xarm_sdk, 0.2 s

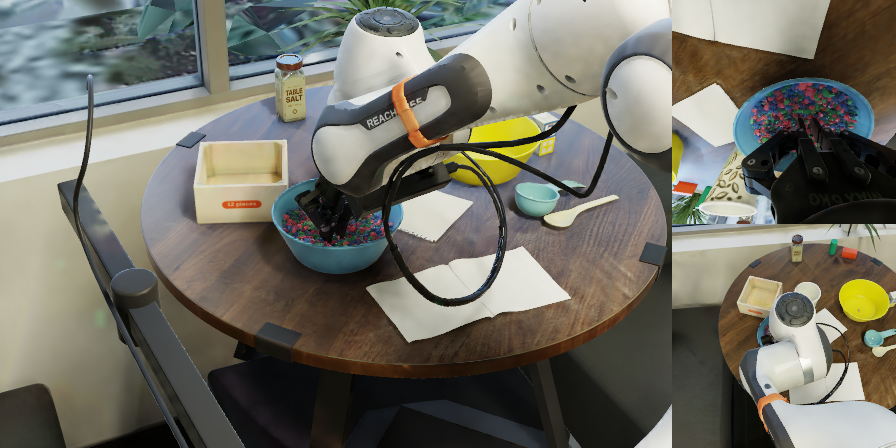R 598 177 44, 28 8 -96, -27 96 1, 17. Camera -415 506 759, 79 -26 -55, -31 -95 0
arm.set_servo_cartesian([597.6, 177.0, 44.3, 179.7, 17.1, -164.5])
arm.set_gripper_position(161)

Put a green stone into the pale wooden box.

arm.set_servo_cartesian([599.3, 178.7, 42.4, 180.0, 16.9, -164.4])
arm.set_gripper_position(2)
